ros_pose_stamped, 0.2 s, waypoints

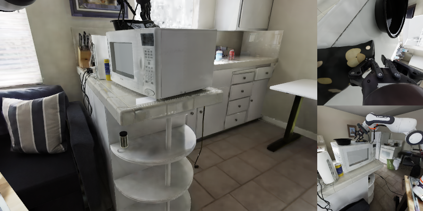R 846 58 354, 60 30 -75, 67 33 67, 30. Camera 58 -629 276, 73 58 -36, 62 -79 0
pose: {position: {x: 0.8463, y: 0.0580, z: 0.3539}, orientation: {x: 0.495, y: 0.793, z: 0.304, w: 0.186}}
gripper: {position: 0.0304}

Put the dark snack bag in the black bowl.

pose: {position: {x: 0.8286, y: 0.0481, z: 0.3545}, orientation: {x: 0.521, y: 0.788, z: 0.274, w: 0.181}}
gripper: {position: 0.0305}
